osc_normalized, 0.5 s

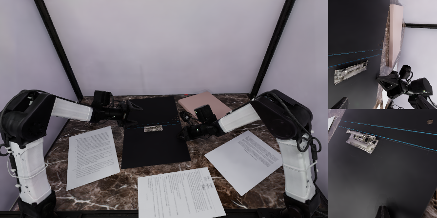R 374 -60 15, 30 72 -63, 55 -67 -50, 0. L 428 145 105, 34 -84 -42, 18 -38 91, 80. Camera -185 2 657, 77 1 -64, 0 -100 -2

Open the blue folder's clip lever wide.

[0.000, 0.002, -0.001, -0.002, 0.001, 0.000, 1.00, 0.028, -0.104, -0.134, 0.003, 0.004, -0.030, -0.65]
